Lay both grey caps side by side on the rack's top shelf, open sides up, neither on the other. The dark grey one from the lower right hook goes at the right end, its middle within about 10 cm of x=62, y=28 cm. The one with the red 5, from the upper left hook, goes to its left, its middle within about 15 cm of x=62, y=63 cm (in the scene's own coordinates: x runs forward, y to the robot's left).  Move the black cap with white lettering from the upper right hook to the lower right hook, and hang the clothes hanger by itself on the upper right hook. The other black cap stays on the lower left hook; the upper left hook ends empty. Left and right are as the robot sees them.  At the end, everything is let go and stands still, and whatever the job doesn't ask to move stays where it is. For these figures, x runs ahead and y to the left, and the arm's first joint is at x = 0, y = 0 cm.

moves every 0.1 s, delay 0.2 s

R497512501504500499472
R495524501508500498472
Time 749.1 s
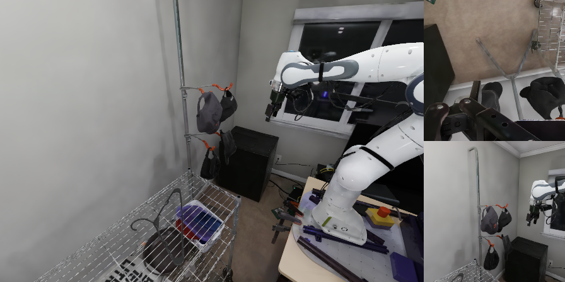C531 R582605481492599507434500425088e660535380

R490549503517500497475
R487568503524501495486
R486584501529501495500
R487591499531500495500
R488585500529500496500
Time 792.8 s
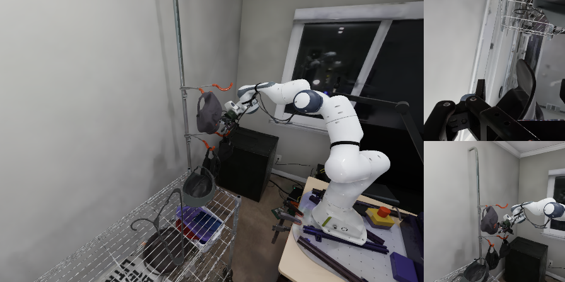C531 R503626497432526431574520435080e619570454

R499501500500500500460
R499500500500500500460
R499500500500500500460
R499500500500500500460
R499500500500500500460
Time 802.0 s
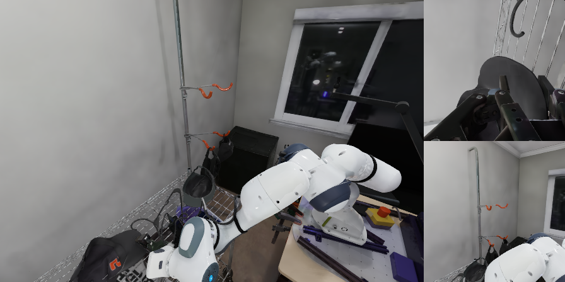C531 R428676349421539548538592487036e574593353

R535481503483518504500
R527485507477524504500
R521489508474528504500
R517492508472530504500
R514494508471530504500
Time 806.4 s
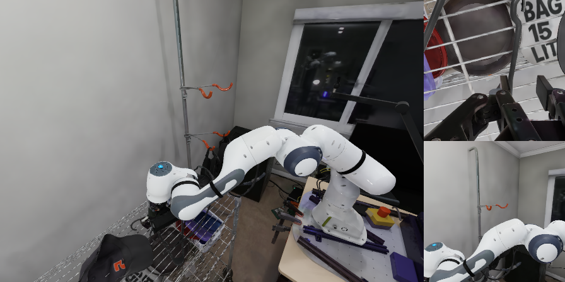C531 R438682368479598505424487436032e567589381

R505526496
R502523498
R500516499
R497509499
R496504498
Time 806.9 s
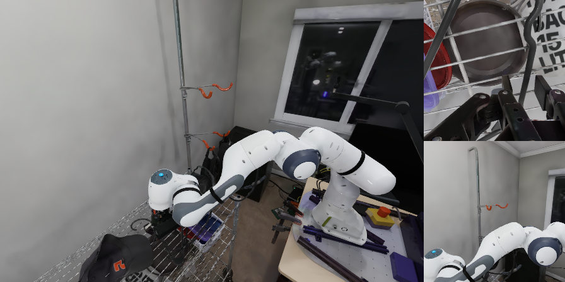C531 R441690367482598506424490436030e566591380

R496504498
R496504498
R496504498
R497504499
R497504499
R498504499
R499504499
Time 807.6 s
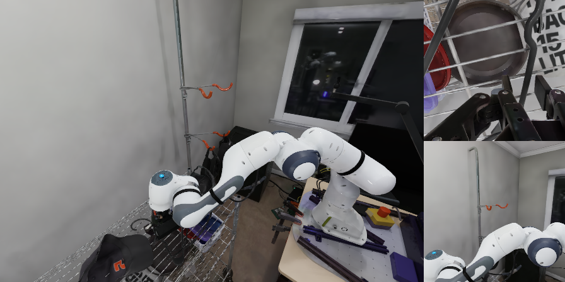C531 R440691367482598505424489436030e566592380

R499504499
R499504500
R499504500
R499504500
R499504500
R499504500
R499504500
R499504500500499500470
R500504500500499500470
R500504500500499500473
R502501500500499500483
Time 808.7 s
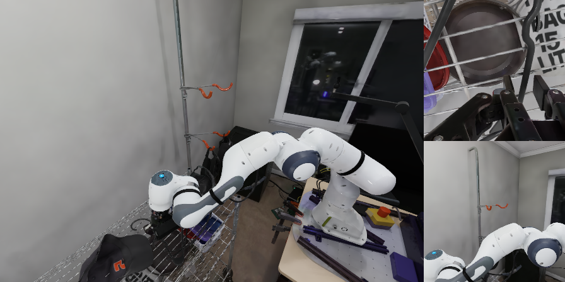C531 R440691367481598505424489436022e566592380

R502501499500499500493
R502501500500499499494
R502501500500499499494
R503501500
R503501500
R503501500
R503501500
R503501500
R503501500
R503501500
R503501500
R497491503499499504494
R492481506499499508494
R483465513498500514494
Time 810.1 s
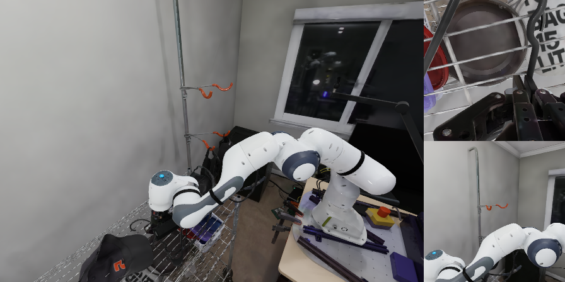C531 R440691367481598505424488436007e566592380

R479448519498501519494
R486424518498501516494
R496404514498501512494
R505388509498501508494
R510380505498501507494
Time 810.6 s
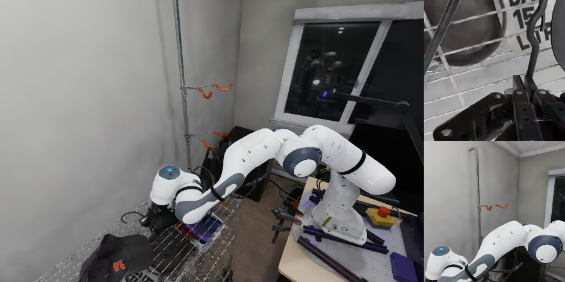C531 R430679371462593504429473435007e568585381

R521387513498500506494
R531398522498500504494
R547420540498500503494
R559437555498500503494
R572456569497500503494
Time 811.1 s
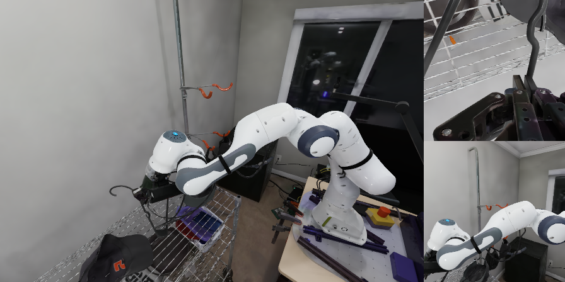C531 R429644373453588501432465436007e577569384

R579468575497499503494
R585475576497499504494
R588477573497498504494
R588477569497498505494
R587476567497498505494
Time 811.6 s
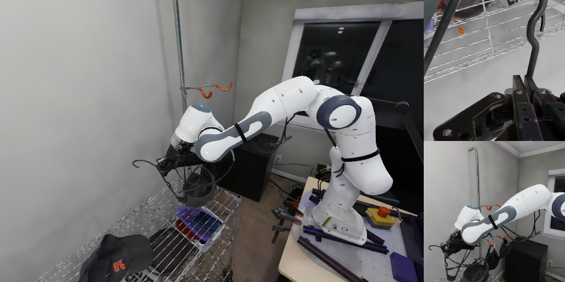C531 R447633401450586498433460437007e594551393

R585475567498498505494
R583475567498498505494
R580475567499498506494
R579476566498498505494
R578476565498497505494
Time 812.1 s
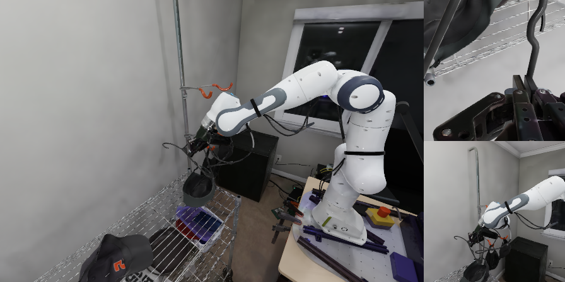C531 R476628434445583493437453439007e615539399

R577475565498498506494
R575474565498498507494
R574474563498499508494
R572474562498500510494
R571474562498500511494
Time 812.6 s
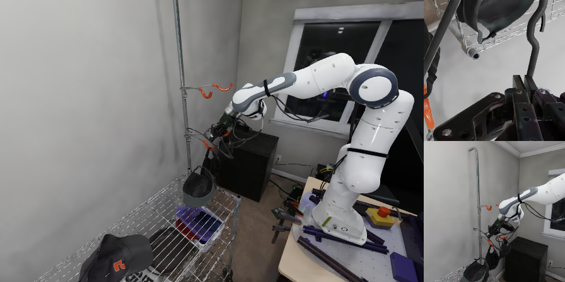C531 R499624460440579491440448439007e627535400

R570473562498502514494
R569472562499503516494
R568471561499505520494
R567470560500507523494
R565467557501510528494
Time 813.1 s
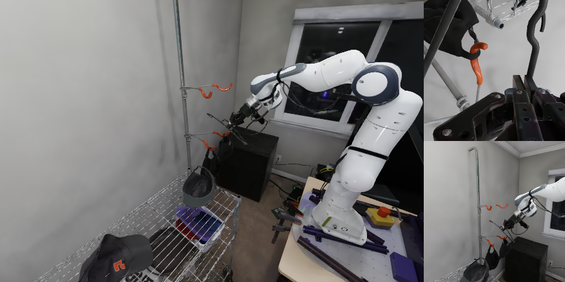C531 R527618491426567493448436444006e636534402

R563466555501513532494
R557463551502514534494
R552463548502514534494
R536462541502512530494
R522461535501510525494
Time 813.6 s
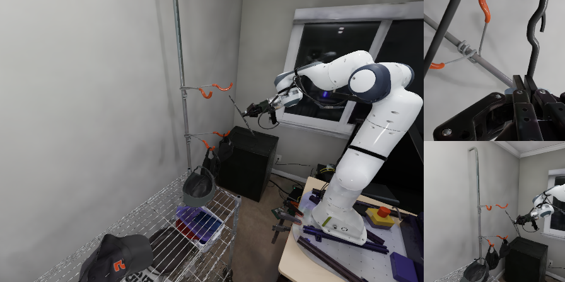C531 R550607516406533510467420450006e641535405

R497460522501506517494
R478457513501502510494
R470459506501499505494
R469463503500498503494
R479475502
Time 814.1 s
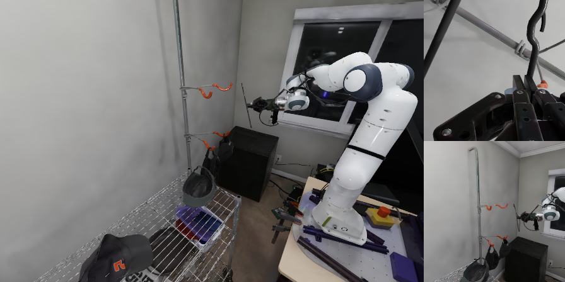C531 R554597526403512520480415451006e641535408

R488484501
R494491501
R497492501
R497492500
R497491500
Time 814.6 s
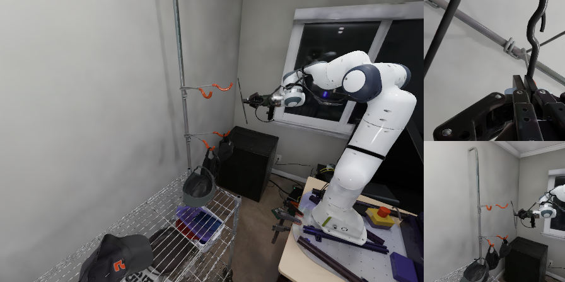C531 R548592526402510519482416450006e639535408

R497492499
R498494498
R500497498
R501499497
R502500497
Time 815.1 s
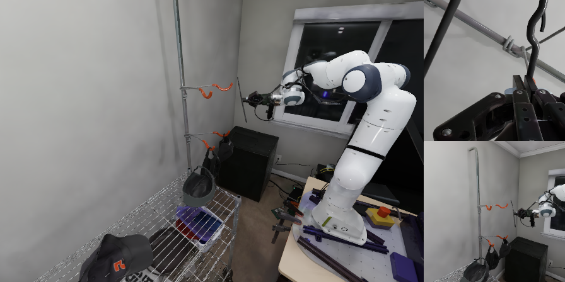C531 R547590527402510519482414451006e639535408

R502500497
R502500497
R502500497
R502501497
R502501497
R502501498
R501502498
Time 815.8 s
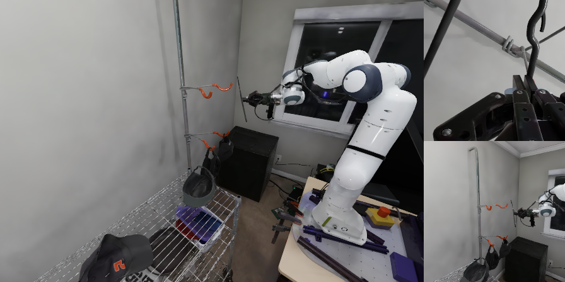C531 R547589527402510519482415451006e639535408

R501502498
R501501499
hold
hold
hold
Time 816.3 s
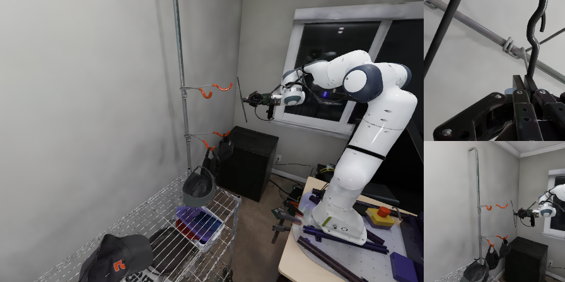C531 R547590526402510519482414452006e639535408

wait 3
R491501502500500501494
R481503503500500502494
R470504505501500504494
R461506508501501505494
R457510512501501506494
R456513515502501506494
R459516517502501506494
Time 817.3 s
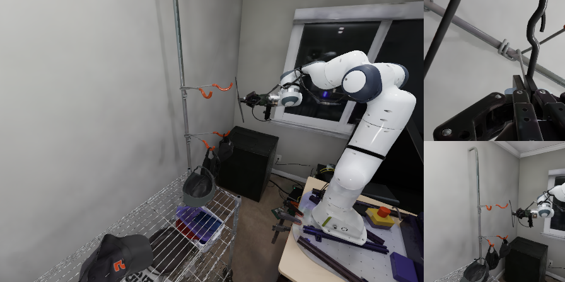C531 R540590524402506518486413452006e637536409

R462518517503501506494
R465519516503501507494
R466520515503500508494
R468520514503500508494
R469520513503500508494
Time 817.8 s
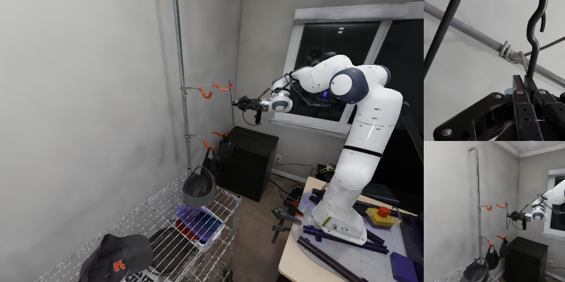C531 R530596526402501519490413452006e630538415

R473517513503500507494
R476515512503500507494
R480512511503500506494
R483510511503500506494
R487506510503500505494
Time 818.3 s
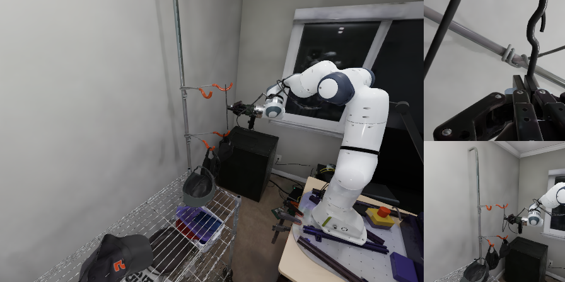C531 R522603527402495519495412452006e624542421

R490503509503500504494
R492501509503500504494
R493499509503501503494
R493499509502501503494
R493499509502501503494
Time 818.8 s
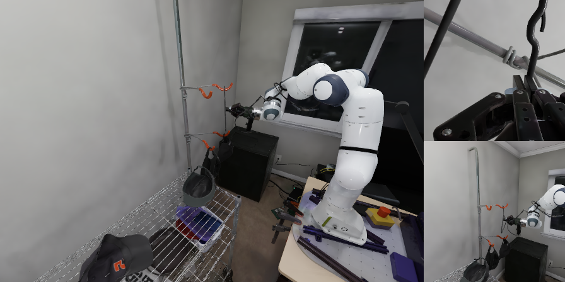C531 R520605528402492519498413451006e622543423

R494500507
R495502505
R497502503
hold
hold
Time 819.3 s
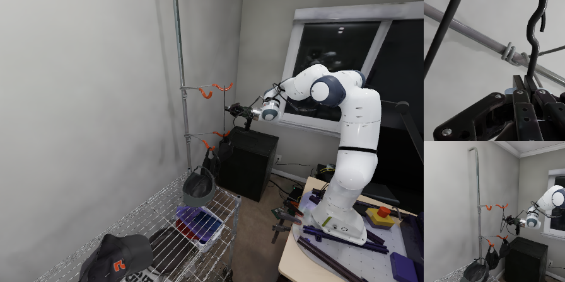C531 R519605530402489519499414450006e620545425

R501498499
R501498498
R501499498
R501499498
R501499498
R501499498
R501499498
R501499498
R501499498500500500539
R501499498500500500539
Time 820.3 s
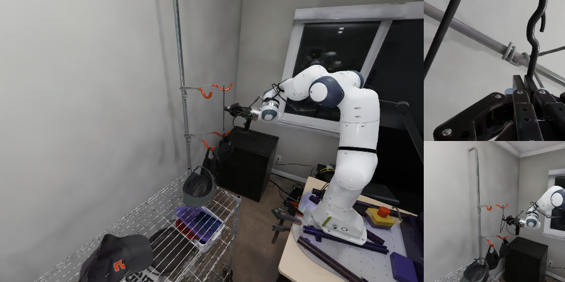C531 R518605531402489519500414449006e619545425

R501499498500500500537
R501500498500500500527
R501501498500500500517
R501502498499500499508
R512503496
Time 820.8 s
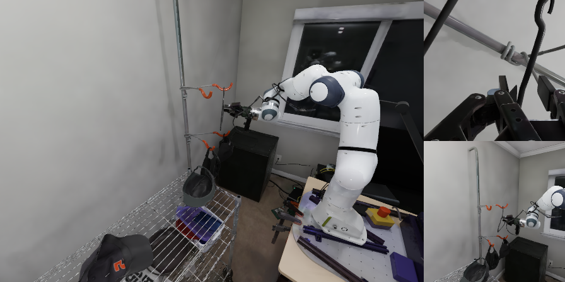C531 R518604531402489519500414449041e620545425

R523504494
R541505492
R554505489
R562505487
R565505485
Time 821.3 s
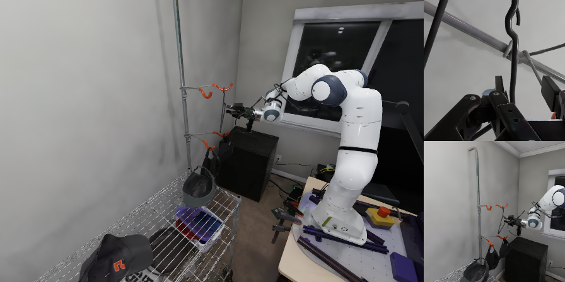C531 R524606530403490520499413451045e622544424

R553503485
R541502486
R524501489
R511500492502498500500
R505500495502497500500
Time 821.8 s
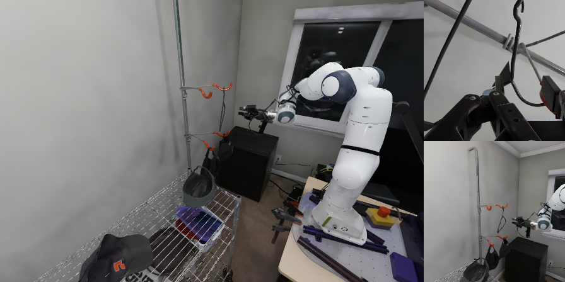C531 R544608526403489521499413451045e630540421

R502501497502497499500
R502501498
R503501499
R503500500
R502500502
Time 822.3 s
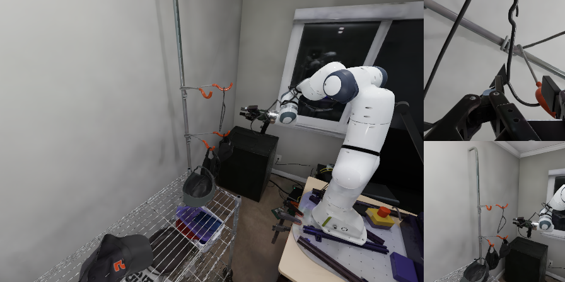C531 R545608525403489520500413450045e631540420

R501499502
R499499502
R497499502
R497500501
R498501501
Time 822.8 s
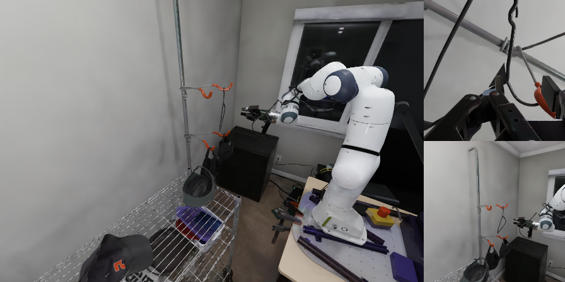C531 R546608524402489519500414449045e631540420

R499502502
R500502502
R500502502
R500502502
R499502502
R499502501
R499502501
R499502501
R500501501
R500501501
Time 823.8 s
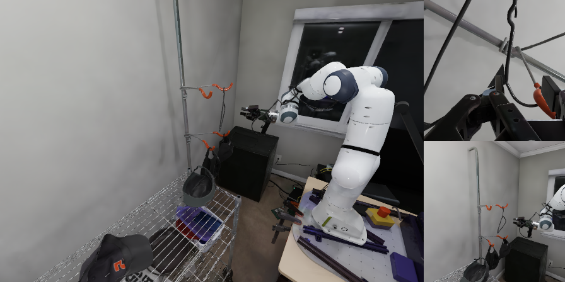C531 R546608524402489518500414449045e631540420

hold
hold
hold
hold
hold
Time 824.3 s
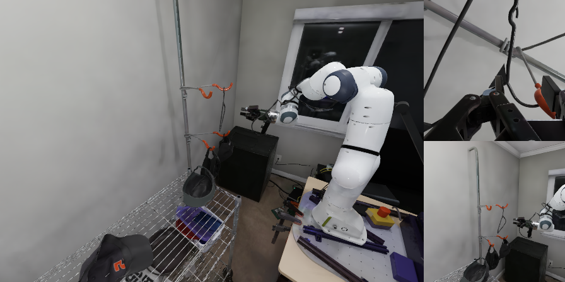C531 R546608525402489518500414449045e631540420

hold
hold
hold
hold
hold
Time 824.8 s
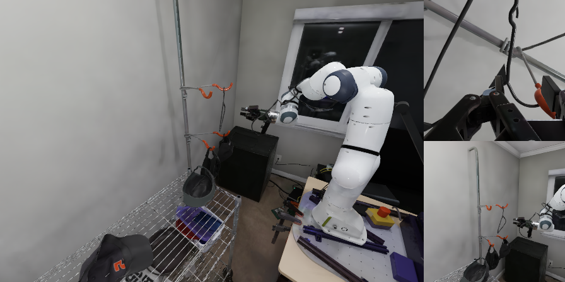C531 R546608525402490518500414449045e631540420

done
